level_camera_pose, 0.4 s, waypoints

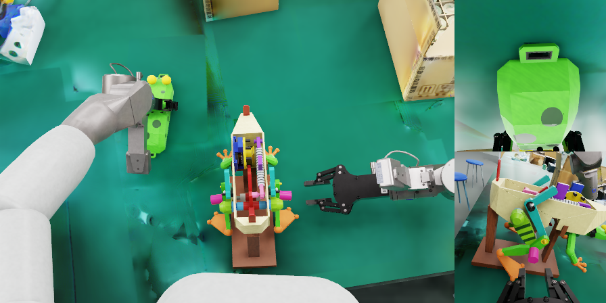R 105 916 407, -97 25 2, -4 -23 97, 27. L -219 995 667, 4 86 51, -100 0 8, 60. Camera 1010, -5 88 48, 100 6 0
R526729352403525502496477597027 L445749417504586551400500508060

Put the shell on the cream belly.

L446741416504586551400500508047
